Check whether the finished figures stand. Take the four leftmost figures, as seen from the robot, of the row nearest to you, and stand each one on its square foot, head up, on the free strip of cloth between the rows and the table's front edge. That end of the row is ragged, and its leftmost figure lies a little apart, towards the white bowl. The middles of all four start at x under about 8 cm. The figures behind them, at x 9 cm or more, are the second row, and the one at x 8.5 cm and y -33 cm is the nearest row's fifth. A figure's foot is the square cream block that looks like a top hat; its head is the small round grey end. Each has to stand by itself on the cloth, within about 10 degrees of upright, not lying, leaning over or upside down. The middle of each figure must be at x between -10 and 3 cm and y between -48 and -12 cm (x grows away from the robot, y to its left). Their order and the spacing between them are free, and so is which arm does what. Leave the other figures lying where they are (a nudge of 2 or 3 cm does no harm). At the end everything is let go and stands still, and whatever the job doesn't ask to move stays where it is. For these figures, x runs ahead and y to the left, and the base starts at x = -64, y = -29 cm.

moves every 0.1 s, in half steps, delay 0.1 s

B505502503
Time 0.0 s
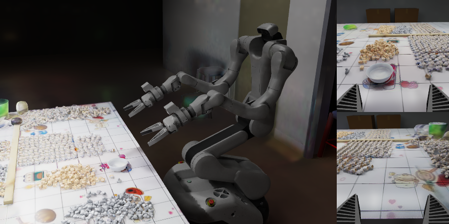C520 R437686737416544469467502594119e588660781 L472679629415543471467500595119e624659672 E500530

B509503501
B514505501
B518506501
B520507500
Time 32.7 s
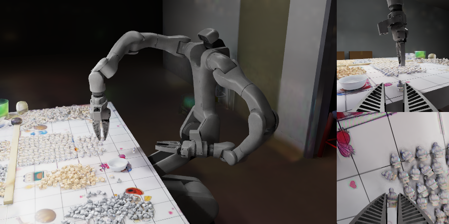C520 R417692656499600510400499495019e451583711 L487689635401499515515500599032e590633572 E500530

R497500495493504502500
R498500489484508503500
R500498487472514503500
R501502490465516503500
R501506496463518502500e484518621
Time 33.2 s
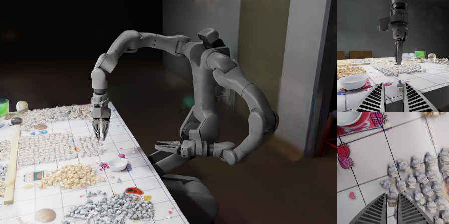C520 R416691651495600494400495500019e449585721 L487689635401499515515500599032e590633572 E500530

R504508495461520504500e494522625
R502500488457520509500
R506500487455522508500
R516506495453522507500
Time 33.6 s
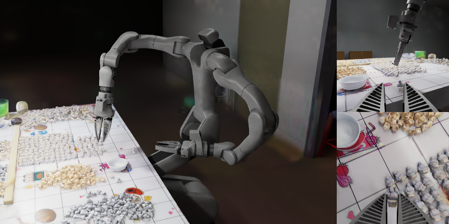C520 R417691647488594467401492515019e449591746 L487689635401499515515500599032e590633572 E500530

R520506496453522509500
R527506501452522511500
R527508503454522512500
R535514510456520511500
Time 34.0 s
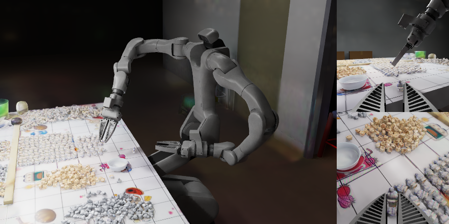C520 R420690644473575440406491532019e460603771 L487689635401499515515500599032e590633572 E500530

R539512511458520513500
R547512516460520512500
R553514518460520512500
R562514523460518512500
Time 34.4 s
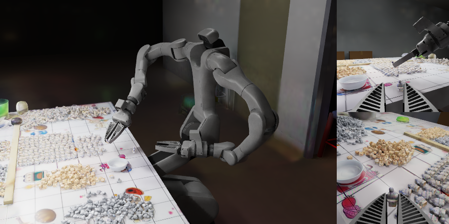C520 R426690644456550426412492547019e476614786 L487689635401499515515500599032e590633572 E500530

R573516527462518512500
R583518536464518513500
R597520539464516513500
R598528540466516514500
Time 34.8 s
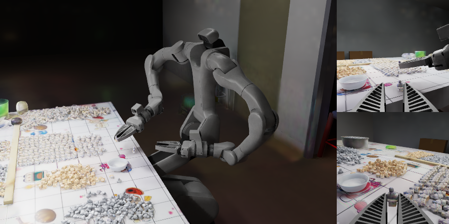C520 R438689650441521422420495559019e488626790 L487689635401499515515500599032e590633572 E500530

R597538537468514513500e579604474
R567548521476510509500e579594472
R550574515487506500500
R526552505494502500500
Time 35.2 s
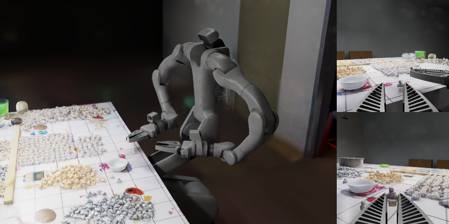C520 R451697656433499426426500567019e500643784 L487689635401499515515500599032e590633572 E500530

R511528498
R503514497e537516502
R503510499e544514507
R518522508
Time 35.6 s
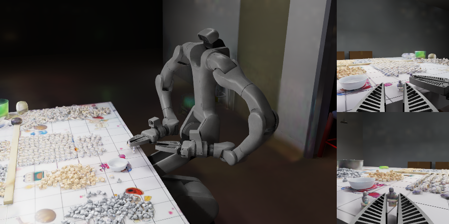C520 R451699655432496426426501568019e505649782 L487689635401499515515500599032e590633572 E500530

R511514506
hold
hold
hold
R500500500502500501515
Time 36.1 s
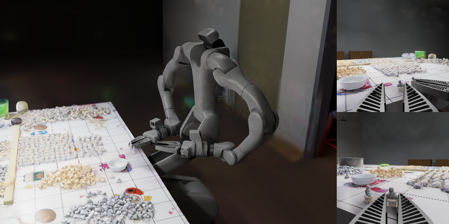C520 R452701655432498426426502567019e508649782 L487689635401499515515500599032e590633572 E500530

R502500501502500501515
R500500500500500500509
hold
hold
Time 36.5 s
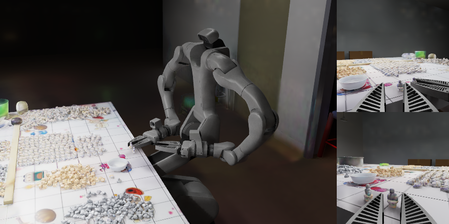C520 R452702656432499426426501568032e508648783 L487689635401499515515500599032e590633572 E500530

hold
R505474504501498498500
R510450508501494498500
R493446502504482493500
R473450491508470488500e472416558
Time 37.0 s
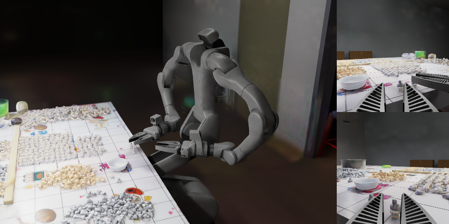C520 R454695655436500423423503564032e506644787 L487689635401499515515500599032e590633572 E500530

R441458480509468492500e466428539
R428478476510470495500
R414484467509470499500
R405482462508470501500
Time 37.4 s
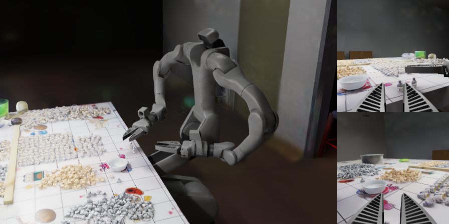C520 R446689650456509411411506545032e499632793 L487689635401499515515500599032e590633572 E500530

R400486460511470504500
R400486458513468506500
R407488458516466510500
R410488459518464510500
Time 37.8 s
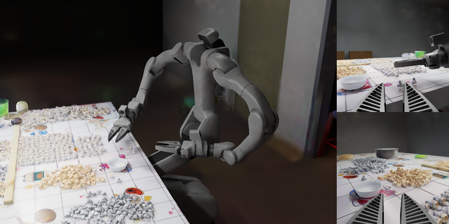C520 R427688642481517403402501519032e484630785 L487689635401499515515500599032e590633572 E500530

R421490465521462513500
R428488469523462518500
R441488476526462522500
R450488479530462525500e432484414
